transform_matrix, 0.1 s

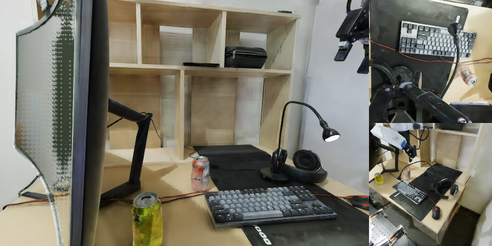R 397 -52 421, 13 28 -95, -14 95 26, 88. Camera 23 414 351, 97 -16 -15, -16 -99 1
matrix: -0.982 -0.138 0.128 0.397 -0.098 0.955 0.281 -0.052 -0.161 0.263 -0.951 0.421; gripper: 0.088

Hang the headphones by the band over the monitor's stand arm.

matrix: -0.975 -0.179 0.129 0.402 -0.137 0.949 0.285 -0.057 -0.173 0.261 -0.950 0.414; gripper: 0.049
